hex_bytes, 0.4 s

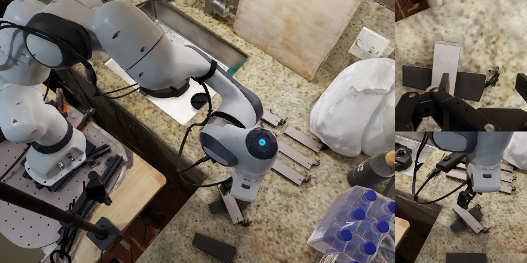R 133 946 245, 0 100 0, 88 0 48, 79. Camera 1157, 0 91 41, 100 0 0

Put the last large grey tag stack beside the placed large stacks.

81D6EA7E67FD8068EF000
